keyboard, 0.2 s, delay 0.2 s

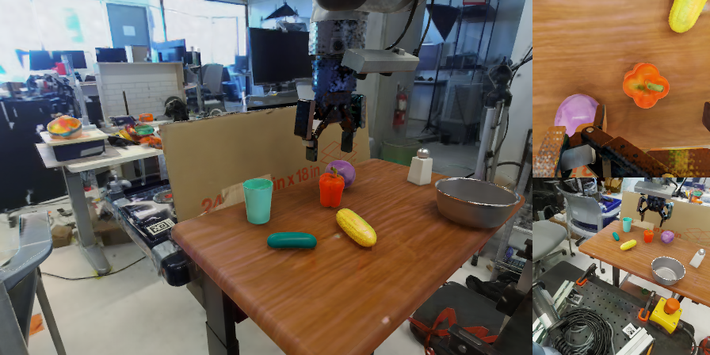R 113 160 533, 0 100 0, -80 0 -60, 88. Camera 253, 0 35 94, 100 1 0

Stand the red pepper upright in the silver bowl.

> f1 x1
